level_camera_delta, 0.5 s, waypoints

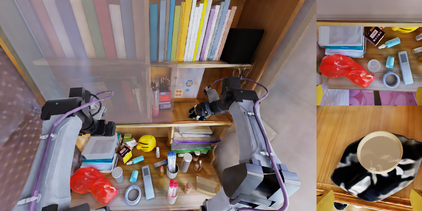R 264 357 479, -14 72 68, 98 -1 21, 75. L -252 397 348, -4 88 47, 100 2 4, 93. Camera 872, 2 57 82, 100 -3 0

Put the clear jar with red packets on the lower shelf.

R444622394511430501501 L500500500
